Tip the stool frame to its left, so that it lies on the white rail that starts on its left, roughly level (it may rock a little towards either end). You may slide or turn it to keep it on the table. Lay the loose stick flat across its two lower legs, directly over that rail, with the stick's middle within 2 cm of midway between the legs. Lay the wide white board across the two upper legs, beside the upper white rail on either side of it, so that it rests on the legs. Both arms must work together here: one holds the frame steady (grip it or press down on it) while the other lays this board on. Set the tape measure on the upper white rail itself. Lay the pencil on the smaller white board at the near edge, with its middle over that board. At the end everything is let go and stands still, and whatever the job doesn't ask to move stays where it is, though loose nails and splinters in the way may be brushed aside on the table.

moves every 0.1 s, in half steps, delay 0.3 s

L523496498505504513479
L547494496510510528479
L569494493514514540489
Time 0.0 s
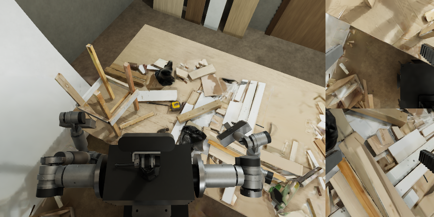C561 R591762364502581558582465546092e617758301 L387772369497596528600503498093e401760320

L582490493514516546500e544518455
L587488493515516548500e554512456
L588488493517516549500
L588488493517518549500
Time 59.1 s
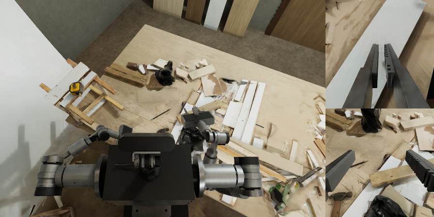C561 R541755393485558580599501517060e555765287 L465815356566575495494499400014e363758310

L544498597500472500500
L552504607500468500500
L555506610502468499500e593512523
L555508610502468499500e596508522
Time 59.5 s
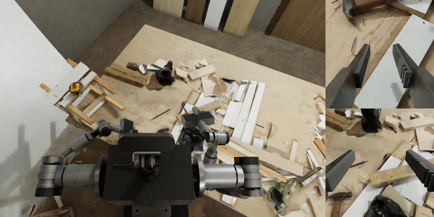C561 R541755393485558580599501517060e555765287 L470808367566575503506499400027e369758315

L557508609500468500500
L555506608500470500500
L553506611502468499500
L546510590502474499500
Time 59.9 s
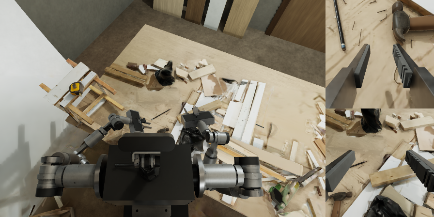C561 R541755393485558580599501517060e555765287 L481811391563575519530499405027e387759321

L542516572502480499500
L533530546500488500500
L528542526
L520538514
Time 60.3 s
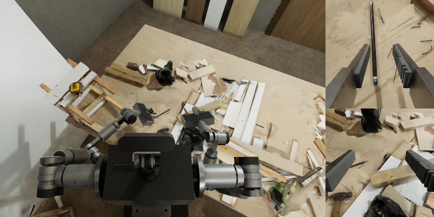C561 R541755393485558580599501517060e555765287 L491814412557575532550499413027e404755328

L511530509
L506522504
L503514501
L500506500
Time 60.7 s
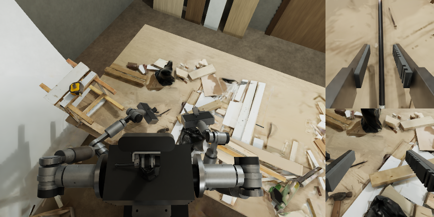C561 R541755393485558580599501517060e555765287 L496822417556576534553499415027e412751332

hold
hold
hold
L500500500500500500472
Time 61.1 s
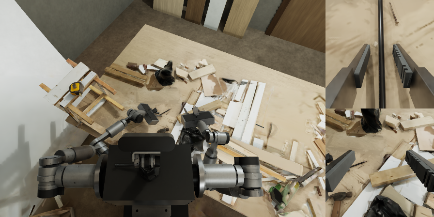C561 R541755393485558580599501517060e555765287 L496825417556575534553499415027e414750333

L500500500500500500472
L500500500500500500483
L500500500500500500494
L500500500500500500494
L500500500500500500494
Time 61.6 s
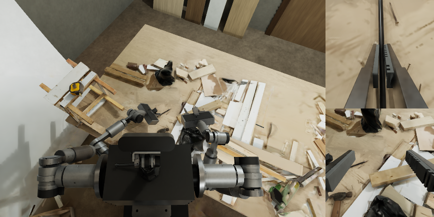C561 R541755393485558580599501517060e555765287 L496825417556575534553499415006e413750333

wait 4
L500468500
L500438500
L491430486500504500494
L484426474500508500494
L473448448500516500494
L460474421500522500494
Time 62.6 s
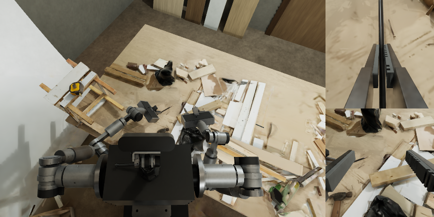C561 R541755393485558580599501517060e555765287 L496812418557574535552500415006e410752332

L448496399500528500494
L443504391500532500494
L443504391500530500494e428526451
L442508387498530501494e431520448
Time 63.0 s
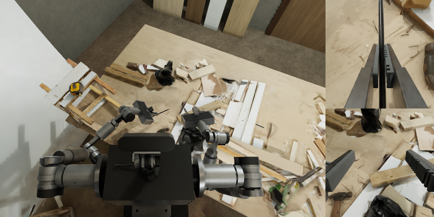C561 R541755393485558580599501517060e555765287 L490805405561574528541500409006e400756328

L443508386498532501494
L442506389498532501494
L445510396498528501494
L450512405500526500494
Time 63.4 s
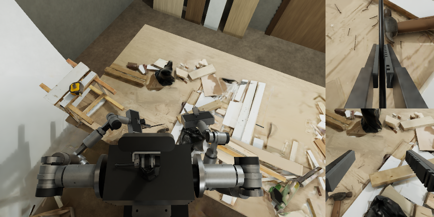C561 R541755393485558580599501517060e555765287 L476805379566574510515501401006e381761317

L467526435500518500494
L477542457498512501494
L490542478e500508477
L497536491e510510480
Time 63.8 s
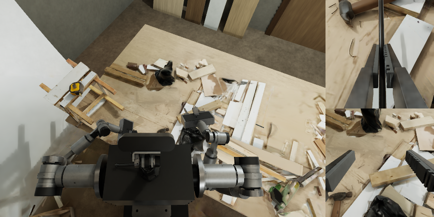C561 R541755393485558580599501517060e555765287 L467808361567574499497501400006e370761310

L499532498
L500530500
L500516500
L500504500
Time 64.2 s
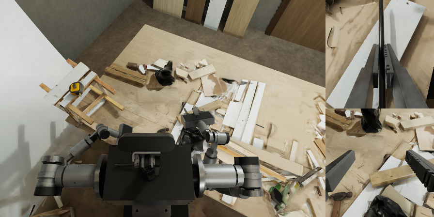C561 R541755393485558580599501517060e555765287 L465817357566575495493500400006e368762306

hold
hold
L500500500500500500516
L500500500500500500516
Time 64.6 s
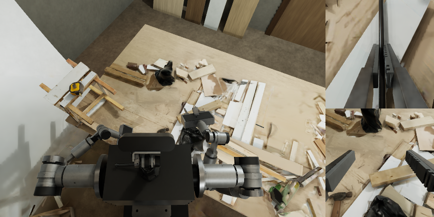C561 R541755393485558580599501517060e555765287 L465819357566575495493500400006e369762306

L500500500500500500510
hold
hold
hold
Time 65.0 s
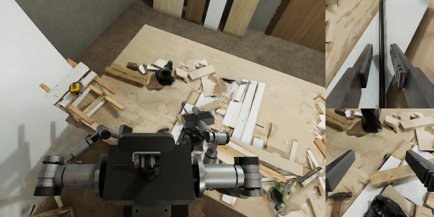C561 R541755393485558580599501517060e555765287 L465819357566575495493500400021e369762306

L492474501
L481446500
L473434501
L473430503
L478444503
L484458503
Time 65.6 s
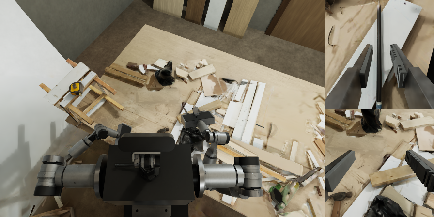C561 R541755393485558580599501517060e555765287 L463812356567574495493500400021e366761306

L490478501
L498494501
Le506506494
hold
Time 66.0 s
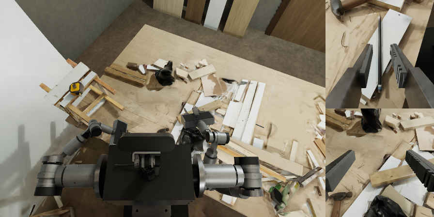C561 R541755393485558580599501517060e555765287 L459801357567574495493500400021e362758308

hold
hold
hold
hold
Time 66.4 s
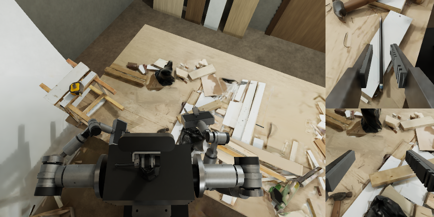C561 R541755393485558580599501517060e555765287 L459800357567574495493500400021e363758309

hold
hold
hold
hold
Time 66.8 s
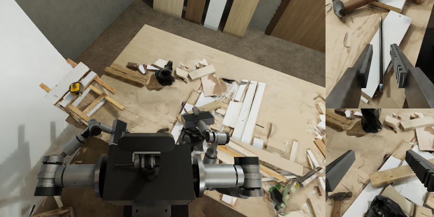C561 R541755393485558580599501517060e555765287 L459800357567574495493500400021e363758309

hold
hold
hold
hold
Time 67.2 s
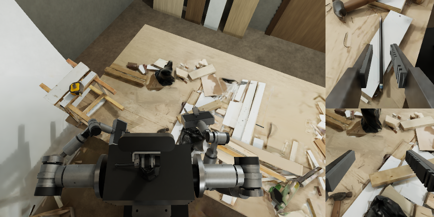C561 R541755393485558580599501517060e555765287 L459800357567574495493500400021e363758309

hold
hold
hold
hold
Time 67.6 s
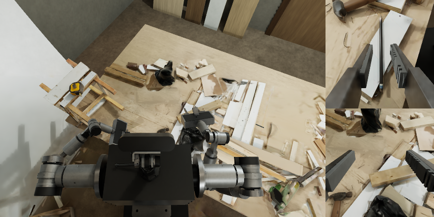C561 R541755393485558580599501517060e555765287 L459800357567574495493500400021e363758309

done
